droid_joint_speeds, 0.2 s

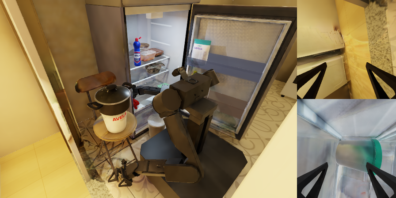R joints -47 1 41 -48 59 13 4, 689 22 429, 87 42 -28, 26 11 96, 99. L joints -46 -9 35 102 -41 -4 -31, 40 558 298, 32 80 -50, -19 -47 -86, 99. Camera -443 701 1224, 63 -53 -56, -64 -77 0

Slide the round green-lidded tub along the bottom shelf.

[-0.03, -0.04, 0.04, 0.07, 0.02, -0.05, -0.08, 0.00, 0.00, 0.00, 0.00, 0.00, 0.00, 0.00, 0.00, 0.00]
